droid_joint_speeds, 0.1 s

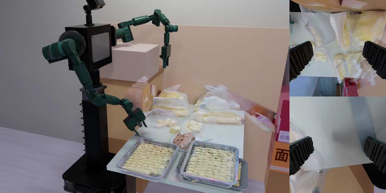R joints -74 107 55 -43 -4 35 90, 300 77 40, 29 42 -86, -49 -71 -51, 80. L joints 158 -25 -137 -101 84 -64 -48, 362 478 453, -1 -1 -100, -5 100 -1, 80. Camera 960 -1608 967, -33 88 -34, 94 35 0

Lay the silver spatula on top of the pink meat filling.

[-0.01, -0.13, -0.12, -0.07, 0.35, -0.11, -0.33, 0.00, 0.00, 0.00, 0.00, 0.00, 0.00, 0.00, 0.00, 0.00]
